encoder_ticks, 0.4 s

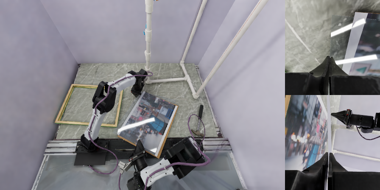R joints 119 118 66 -55 76 16, 9 11 89, 88 41 -22, 19 13 97, 1. L joints -37 134 110 -55 -4 -13, 375 27 26, 20 -7 -98, -40 -91 -2, 0. Camera -123 6 855, 52 -3 -86, -2 -100 2
3402,3396,2796,1427,2917,2225,1,1622,3574,3302,1423,2002,1902,0

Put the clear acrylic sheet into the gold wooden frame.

3406,3392,2794,1415,2903,2224,0,1634,3481,3255,1442,2005,1904,0
